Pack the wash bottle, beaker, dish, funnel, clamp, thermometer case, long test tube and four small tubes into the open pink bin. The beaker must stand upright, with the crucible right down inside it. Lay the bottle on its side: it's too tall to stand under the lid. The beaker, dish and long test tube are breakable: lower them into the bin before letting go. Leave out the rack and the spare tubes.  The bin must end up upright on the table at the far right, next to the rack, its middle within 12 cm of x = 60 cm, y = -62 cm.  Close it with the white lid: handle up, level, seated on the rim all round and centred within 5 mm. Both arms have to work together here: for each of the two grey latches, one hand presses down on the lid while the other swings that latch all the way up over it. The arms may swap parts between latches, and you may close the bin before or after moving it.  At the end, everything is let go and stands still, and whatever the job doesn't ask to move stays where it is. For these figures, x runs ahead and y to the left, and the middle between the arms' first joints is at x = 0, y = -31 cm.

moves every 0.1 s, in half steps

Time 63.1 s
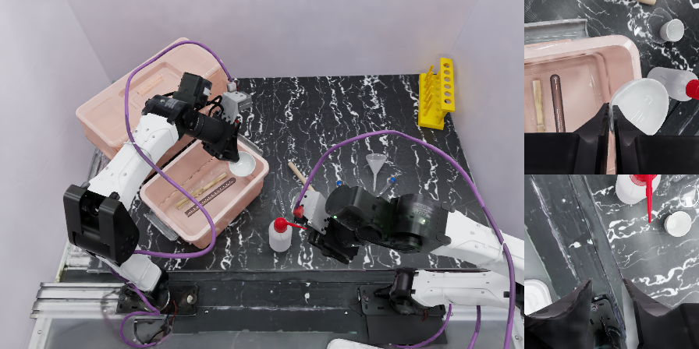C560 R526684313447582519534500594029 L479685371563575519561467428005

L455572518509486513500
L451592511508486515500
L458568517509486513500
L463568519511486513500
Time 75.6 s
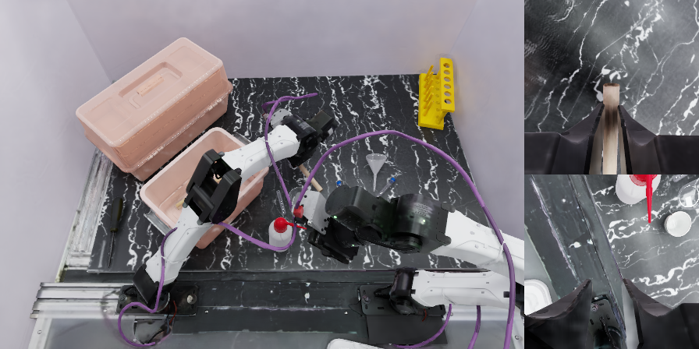C560 R526684313447582519534500594029 L516721396483582554581480556014

L464398517
L472432503495504505490
L479466492492506506490
L486498484491506508490
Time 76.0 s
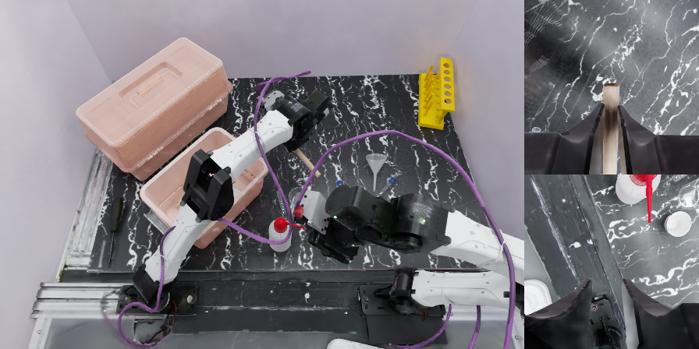C560 R526684313447582519534500594029 L513709399483581555580479556014

L490508485492506506490
L496506491495506505490
L498506493495506503490
L498506493495504503490
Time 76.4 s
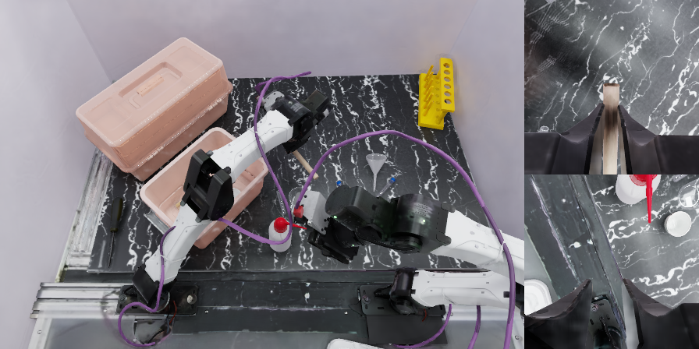C560 R526684313447582519534500594029 L512709399482582554581481555014

L500504494
L501504496
L502504499
L502504499
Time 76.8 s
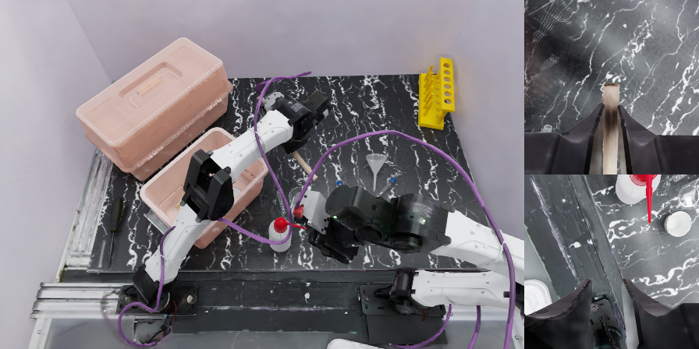C560 R526684313447582519534500594029 L512710398482583553582483555014

hold
hold
hold
L492470491503506497490
L482440482504512495490
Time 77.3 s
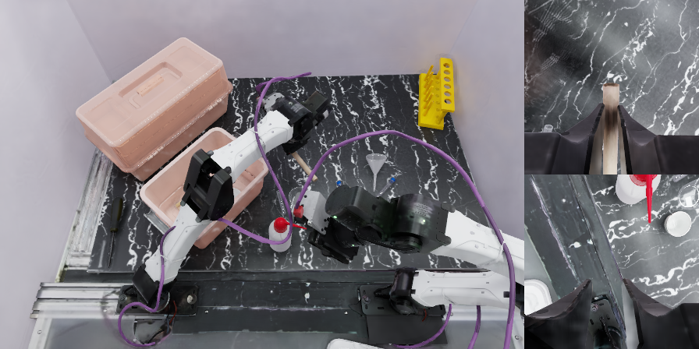C560 R526684313447582519534500594029 L511712397481584552583485554014

L469396470505526491490
L465338471513536485490
L477344487516530480490
L474354490517536484490
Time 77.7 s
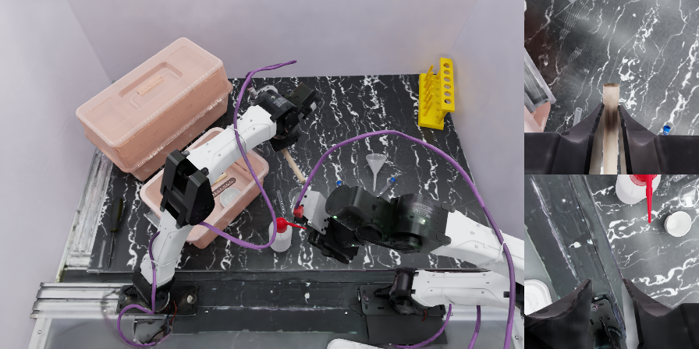C560 R526684313447582519534500594029 L506696392491584554589482543014

L470388487510542493490
L455422477504552501490
L446424476503556503490
L436424476506560502490
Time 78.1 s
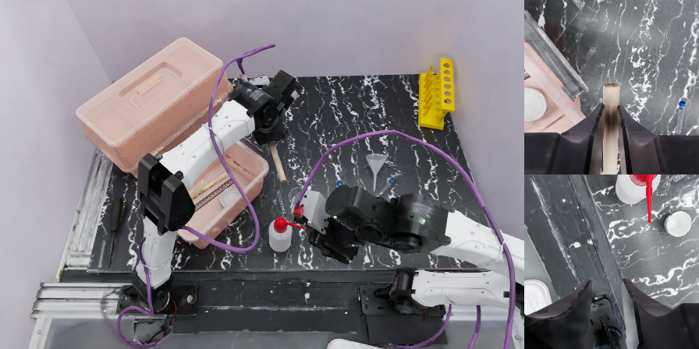C560 R526684313447582519534500594029 L498688388500585553596485523014

L438422478508562500490
L436438476510564501490
L437450474510566501490
L437468474510568503490
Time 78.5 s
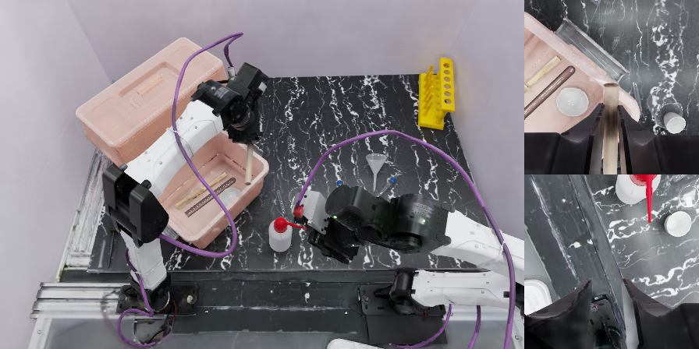C560 R526684313447582519534500594029 L485683383511586549599489497014

L438476476512568501490
L443492482512566501490
L448508485515566500490
L462526493515558498490
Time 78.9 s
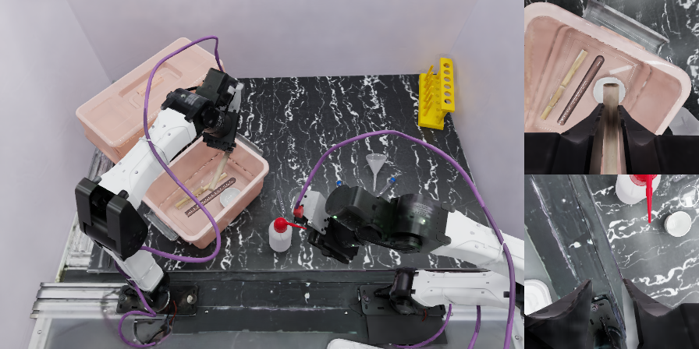C560 R526684313447582519534500594029 L472686379520588543595493471014

L471542498515552498490
L482542505518546495490
L487546511521542493490
L487546515521538491490
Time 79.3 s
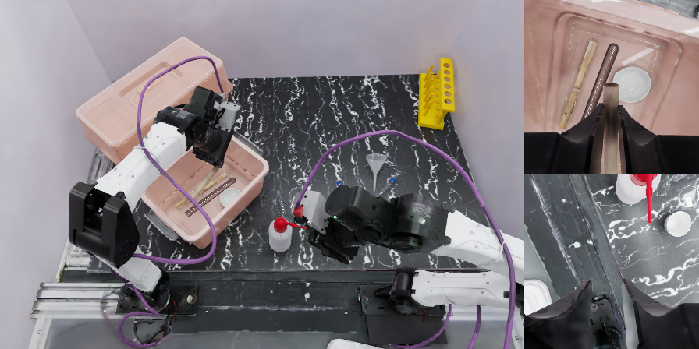C560 R526684313447582519534500594029 L465699376525590536588495453014

L489548518523534492490
L498524520522528490490
L500528521522526490490
L502528521522524490490
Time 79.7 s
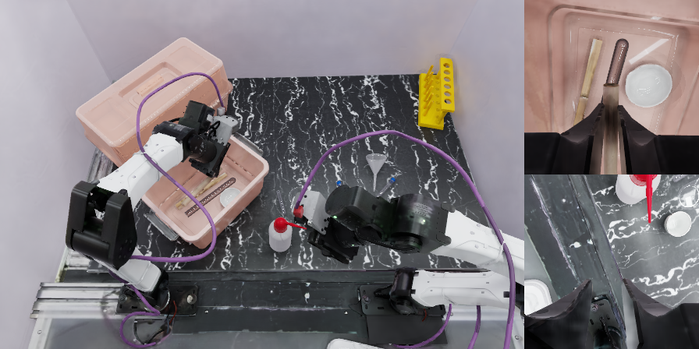C560 R526684313447582519534500594029 L462710375528589535582496443014

L499534518522522490490
L501532517519518491490
L507522521520516489490
L510516524520514489490
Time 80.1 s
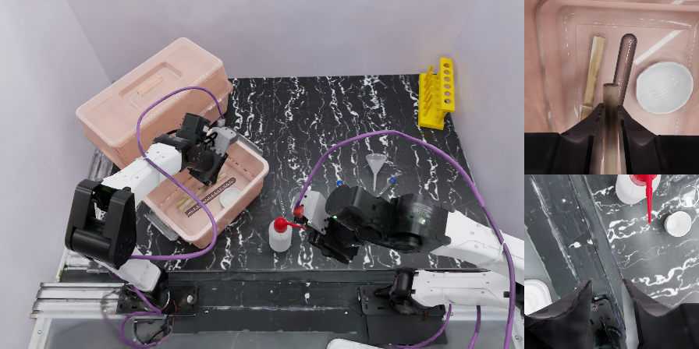C560 R526684313447582519534500594029 L459718374531589534578497437014

L510512522515512490490
L511510520513508491490
L513510518511506491490
L513514514509504492490
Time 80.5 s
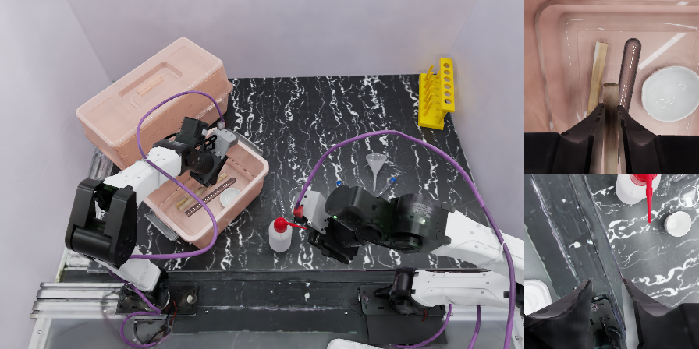C560 R526684313447582519534500594029 L459721375532587536576499435014

L511516512509504492490
L511514512509504492490
L511512512509504492490
L513506512507504491490
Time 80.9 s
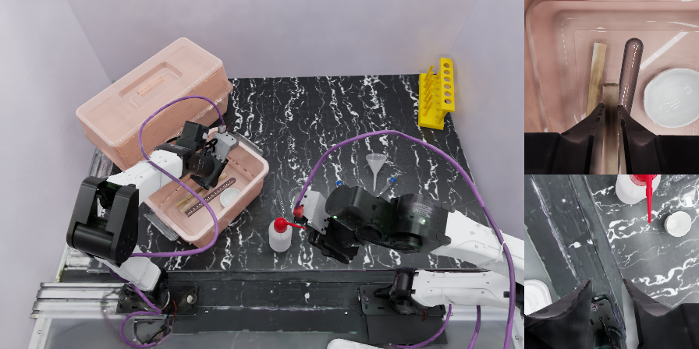C560 R526684313447582519534500594029 L459724375533587536576499435014

L513500512507502491490
L511496512507502491490
L512494510507502491490
L510496509507502491490
